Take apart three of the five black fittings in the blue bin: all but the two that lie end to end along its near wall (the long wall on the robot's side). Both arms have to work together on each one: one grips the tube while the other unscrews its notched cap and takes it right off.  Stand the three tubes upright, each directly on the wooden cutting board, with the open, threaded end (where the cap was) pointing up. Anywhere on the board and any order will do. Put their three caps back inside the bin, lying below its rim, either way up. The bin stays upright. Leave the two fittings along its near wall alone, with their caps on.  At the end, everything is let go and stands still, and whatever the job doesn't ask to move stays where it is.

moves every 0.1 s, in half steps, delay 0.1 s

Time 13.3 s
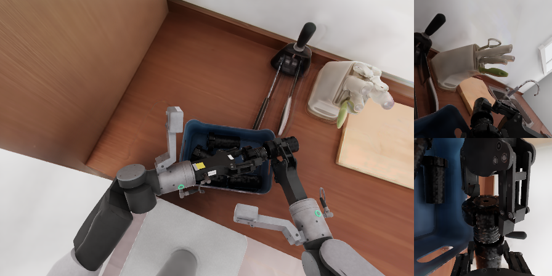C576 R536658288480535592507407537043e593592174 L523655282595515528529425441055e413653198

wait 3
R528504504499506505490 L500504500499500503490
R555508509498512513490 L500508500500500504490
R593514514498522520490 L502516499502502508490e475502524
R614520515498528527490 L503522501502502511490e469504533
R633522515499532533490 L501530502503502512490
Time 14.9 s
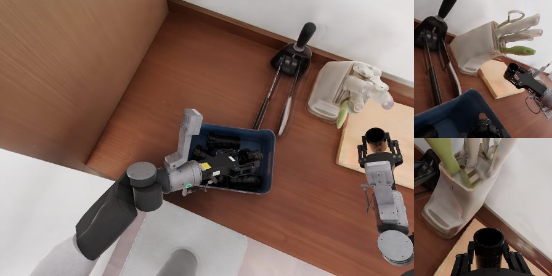C576 R606666297517523596585448498043e591599172 L523670283588537528546437437055e408654208

R639508514522540540490 L510536501500498516490e504502521
R630514510522538536490 L510534501499498514490e505502523
R628512507524538532490e475562536 L507536500500498516490
R607520503522536529490e471566536 L508534502499498514490
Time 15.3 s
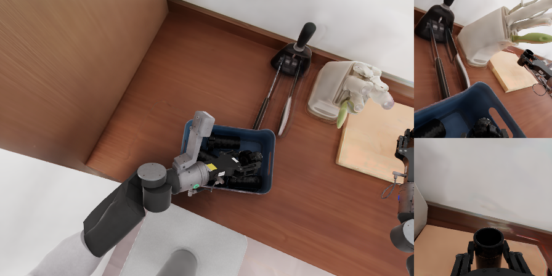C576 R635667300539515591591478465043e589607180 L525677284583547530554443438055e410655211

R596530493522534529490 L512530500498498513490
R559540497518526522490 L510528501498496513490
R536546497512520516490 L511524498497496511490e509502518
R510540501506510510490 L509522499498496508490e502500522
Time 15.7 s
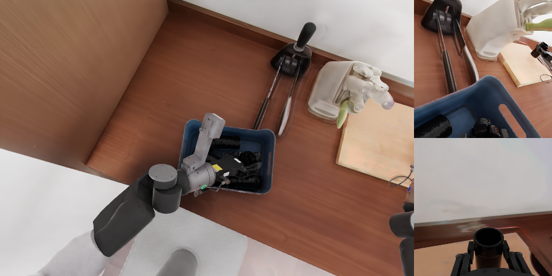C576 R652673299555511582583500444043e583618188 L526683284577555532561448440055e414655212

R504524500502506503490 L504520502500498507490
R500510500 L503514501
R498502501 L502506499
hold
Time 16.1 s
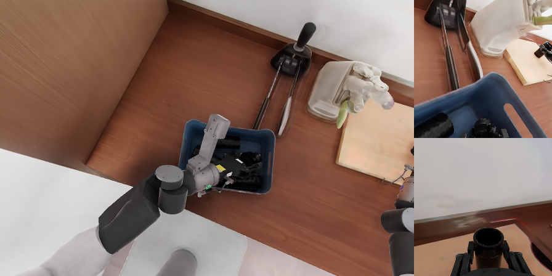C576 R653677299558512581581503441043e580622192 L527686285575558533564450441055e414656214

hold
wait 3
R498500501500500500514 L501502497500500500514
R498500501500500500514 L500502500500500500512
R492494491500500500512 L493494500498500497509
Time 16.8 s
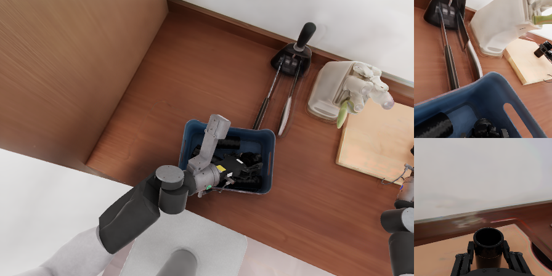C576 R653677299558512580581504441048e580622191 L527686285575558533564450441060e414656214

R485488479 L485486498499502494500
R475480463497496499500 L473476502498500489500e459496506
R467472452 L467472504497498488500e454494502
R446472458491486496500 L461466509499496487500
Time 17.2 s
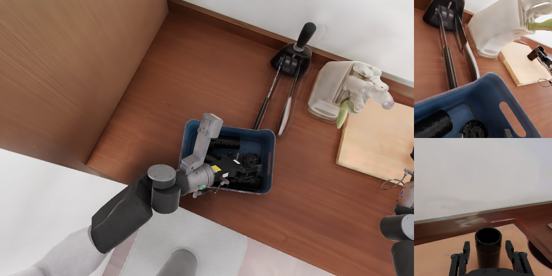C576 R649673294558512581581503441055e584617183 L525682284579554531560445442066e409655214

R424480471482476494500 L459462509497494483500
R407486482475470494500 L455460511497492483500
R393486490471464492500 L454460509497490483500
R381486493469460488500 L453456507498490480500
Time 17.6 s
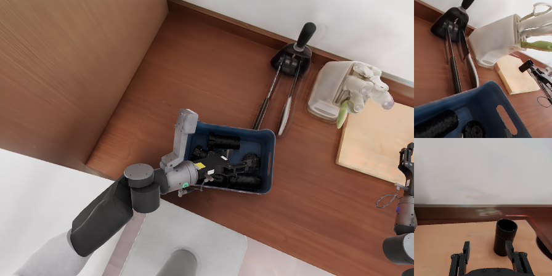C576 R632670289543522588590492458055e589606170 L517674285583545533555436446066e402653210

R375486494468458486500e505458450 L452458506499490479500
R367486496467454485500e502464457 L449460505500488481500
R366488495466454483500 L450462502501488483500
R363488494465454481500 L451464500504488484500
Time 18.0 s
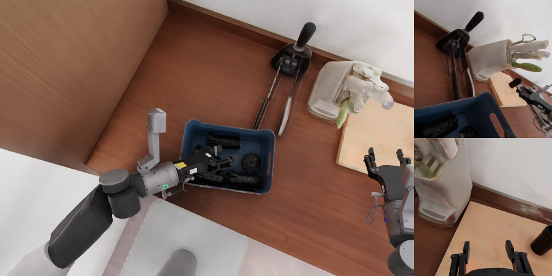C576 R605669288517541589597475493055e591598162 L508665286587532539549428451066e395650203

R361480498469452479500 L449466496504486484500
R362476500470452478500 L448472492505486485500
R362474500472454477500 L448476492508488486500
R360466505477454477500 L449482489510488489500
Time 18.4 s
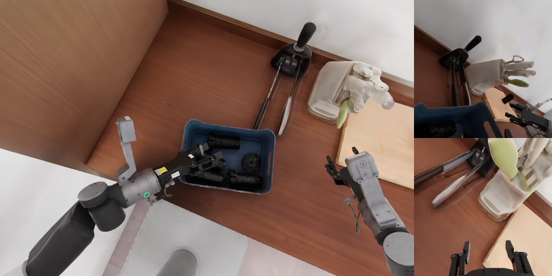C576 R577668285496562578587464533055e591594161 L498657286586519548544424452066e388644193

R360464508478454476500 L448486487509486492500
R368460517482456474500e500530570 L449492482511488495500
R372456524484458474500e497532591 L451498481512488497500
R375468529485462476500 L453504477512490500500
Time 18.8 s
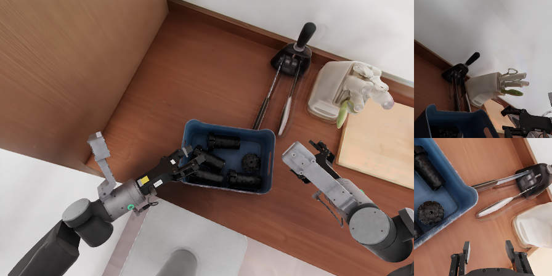C576 R551662286487577562563458565055e591597173 L488654283582509557543426449066e383637184

R380478533488462472500 L455506476513490502500
R389494532489466470500 L455508476514492503500
R398504532489468470500 L458512474513492506500
R409510527490472471500 L462514476512494509500
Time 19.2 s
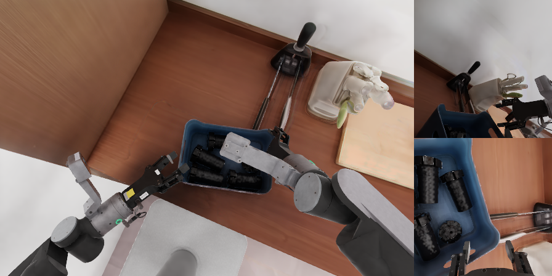C576 R528660291490586551536456582055e587598197 L480654279578503563548431445066e380629176

R422512526492476472500 L468512478511496507500
R441512519494482475500 L475510482509498506500
R457512514496486481500 L479510485507498508500
R479506508498492489500 L488504491505500504500
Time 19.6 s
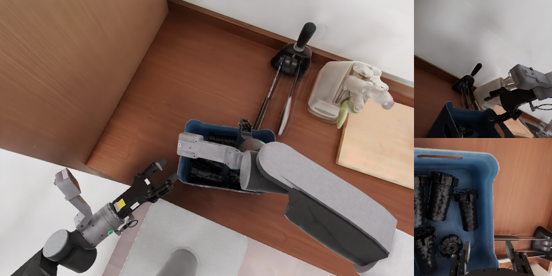C576 R514663295498590544515456589055e578594216 L474656275576502565552438441066e378624173

R495502503 L495504496
hold
hold
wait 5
R498516501498500497490
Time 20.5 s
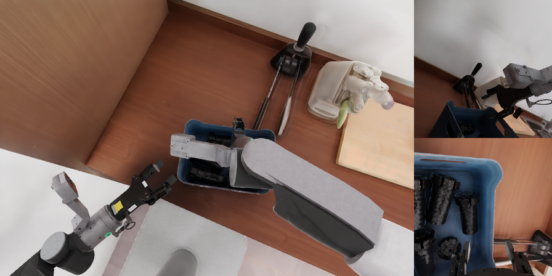C576 R512664296500590544512456589055e575592220 L473656274576502565553439440066e377623172

R498534504494500494490
R495556503493500492493
R494568501492500491500
R493576497493502492500
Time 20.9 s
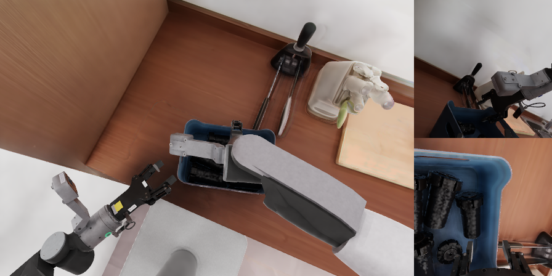C576 R512671297505591541510458590046e572594223 L473656274576502565553439440066e377623172

R497574499496502493500
R497572495497502495500
R497562495
R496548493
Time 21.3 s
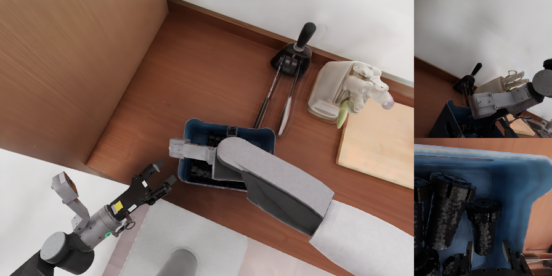C576 R512685298510591540509459591046e567601226 L473656274576502565553440440066e377623172

R499536494
R498520497
R498510497
R496502498
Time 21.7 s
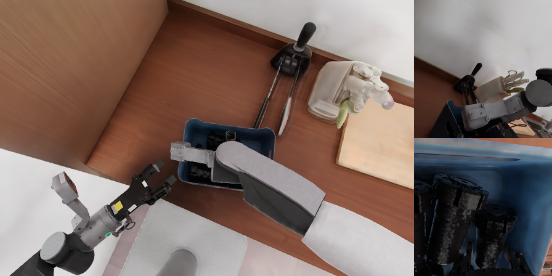C576 R512691297510591539509460591046e566605226 L473656274576502565553439440066e377623172

hold
hold
R497502499500500500460
R499500498500500500460
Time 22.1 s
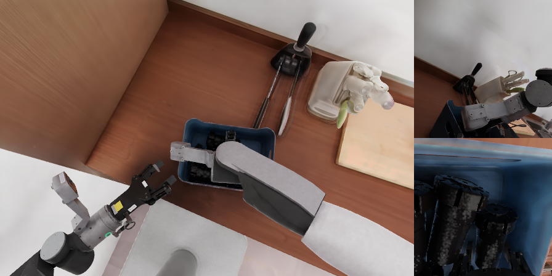C576 R512691297510591539509460591044e566605226 L473656274576502565553439440066e377623172

R499500498498500501460
R499500498498500501460
R500500500500500500460
R500490500 L515500502503500501500
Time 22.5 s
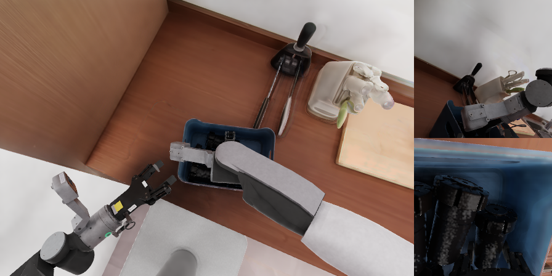C576 R512691297510592539509460591043e566604226 L473656274576502565553439440066e377623172

R500478500 L531500505507502503500
R501452502500496504490 L551496507509506504500
R503430505501492509490 L563496508511512507500
R521420504503484505490 L572494510515516510500
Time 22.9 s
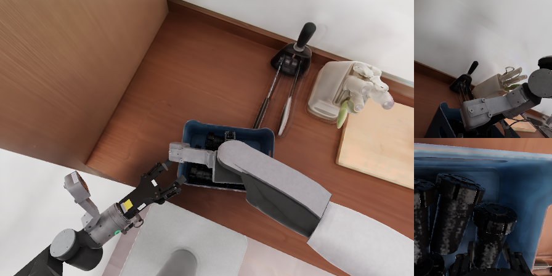C576 R511685296506592538508462592043e569601225 L480657274578502563553445436066e380628175

R538420498503474501490 L576492513518518510500
R557422489502468496490 L577492512517520513500
R564422487505466492490 L577492512517520513500
R566428481504466491490 L570488511516518511500
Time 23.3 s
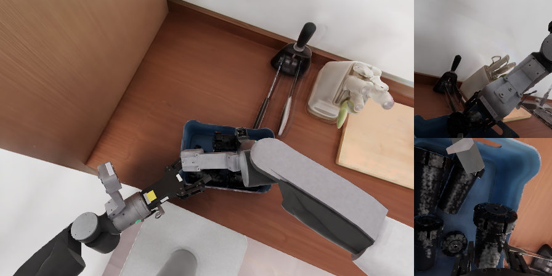C576 R517671293497592538489462592043e578588218 L495657276585503552548458423066e383637184

R563434481503466489490 L565490510516518511500
R554448486503474489490 L552490508513514511500
R544458487504480491490e523484453 L539492507510512508500
R524476493502490496490e514498473 L521494504507506503500
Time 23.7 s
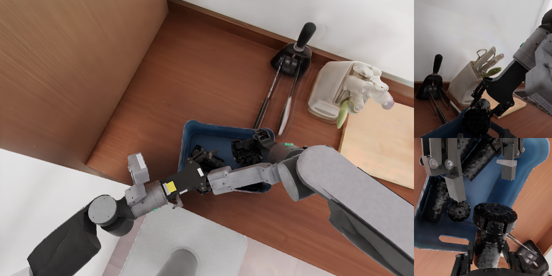C576 R528660288495592538466463586043e585579207 L506656278590506543542469415066e387644194

R507490500 L508496502
L503498498
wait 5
L520498509497508499505
L537498519496514498505
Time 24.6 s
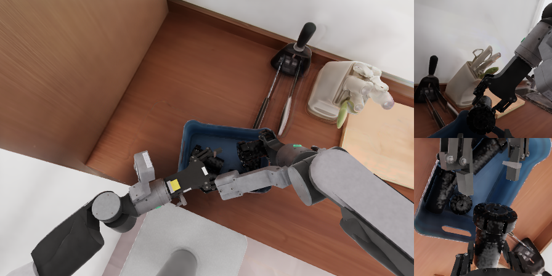C576 R530658288495592538463462585043e586579204 L508655278591506540540471413066e388646198

L547496532496516498500
L550498533496518498500
L541496525496512498500
L531498516
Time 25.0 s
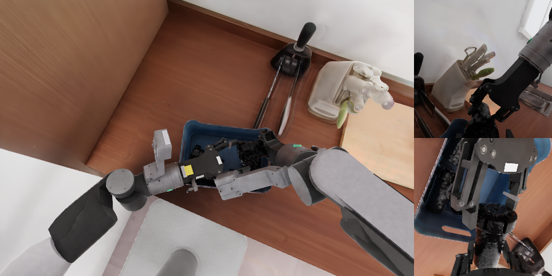C576 R530658288495592538463462585043e586579204 L517655283596505529529467410070e394650208

L516500504
L505502501
hold
hold
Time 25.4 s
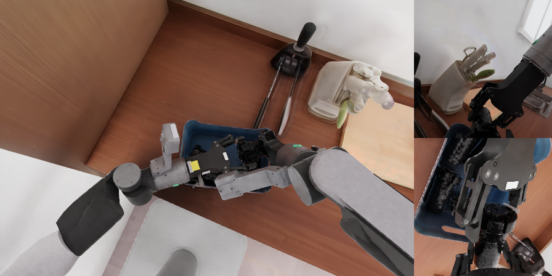C576 R530658288495592538463462585043e586579204 L520655284596505528528467410070e396652211

hold
L500502500500500500460
L500500500500500500460
L500500500500500500460
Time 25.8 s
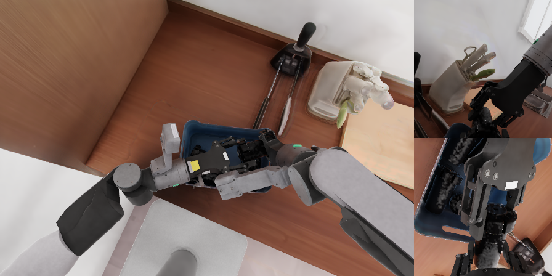C576 R530658288495592538463462585043e586579204 L520655284596505528528467410056e397652211

L500500500500500500460
L500500500500500500460
L500500500500500500460
R501498502509500504490 L503500501486500497490
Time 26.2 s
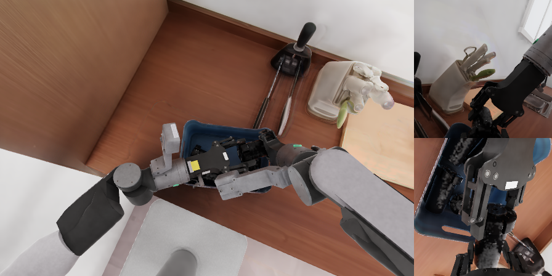C576 R530658288495592538463462585042e586579203 L520655284596505528528467410055e397652210

R501498502520500506490 L504502500475498494490
R500500500532500511490 L502502499461496489490
R498502497542500515490 L501502497447496485490
R499504494547502516490 L500504496436496483490
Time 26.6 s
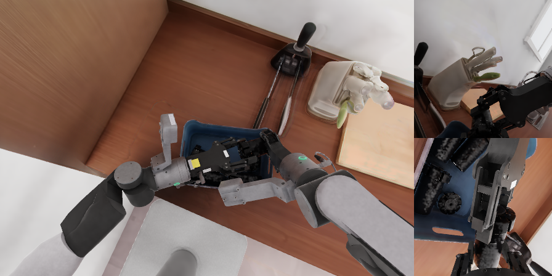C576 R531657290490583556466445576042e590582195 L521654285595505529527446421055e401653208

R499504494551502518490 L500502496431496479490
R499506491549502519490 L497502495428496478490
R501508490548504518490 L493502492428496478490
R499510491547504516490 L493502492434496479490e531496470
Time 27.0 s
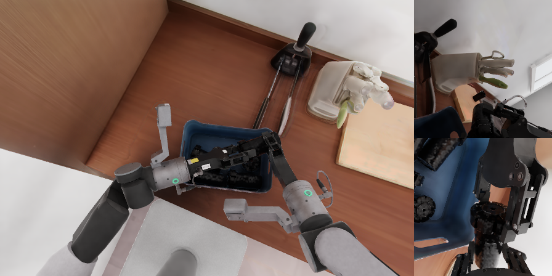C576 R531655291482553583475416548041e592590180 L520654285595505530517411459055e410653200

R498514489544502515490 L494504494439496481490e519496481
R497516488534502514490e493548488 L497506495456498489490
R497516490526502512490e491546496 L499504498468498494490
R511512498521502511490 L500498500479498496490e489502509
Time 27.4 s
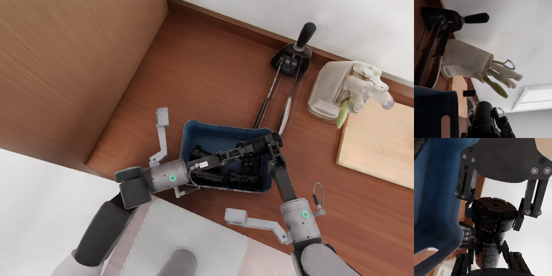C576 R531654290480522596485403519041e592598176 L520654284595505530506400497055e416653195

R526512501517500509490 L499498498486500497490e468504520
R537512503510502505490 L500498496
R548514506505506501490 L498498497
R527508502 L497496499e476502515
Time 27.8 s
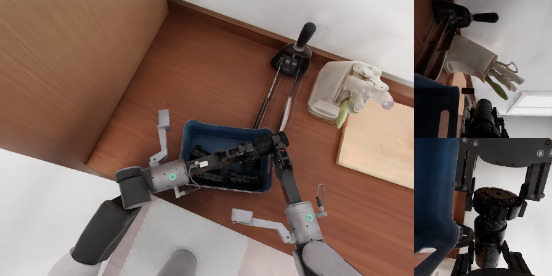C576 R536655291480509598491401507041e591602175 L520654284595506529504400506055e414653196

R509506499 Le476502515
R502504499
R502504499
hold
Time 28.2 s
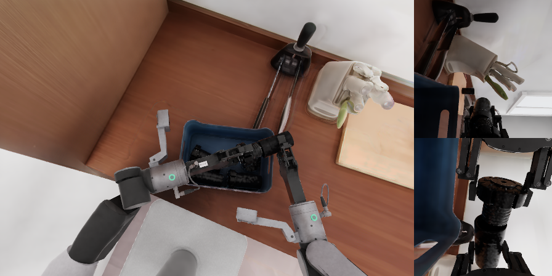C576 R538655291481508598491401506041e591602175 L520653284595506529505400506055e411653198

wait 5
R528504500496504509490 L499506503500502504490
R556510499494510520490 L500512504501504509490
R593514500493518530490 L500520507504504514490e468504540
R613518497492522540490 L497528511507504519490e462502549
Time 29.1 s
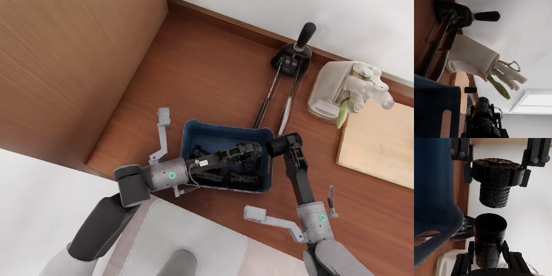C576 R546657291484509598503401510041e591601172 L520655284595510528508400505055e410653200

R633520496491526547490 L498538508509508523490
R640522492492528552490 L499536510509508523490
R644522490495530554490 L498542513509508527490
R644524490496530556490 L499542514508508528490
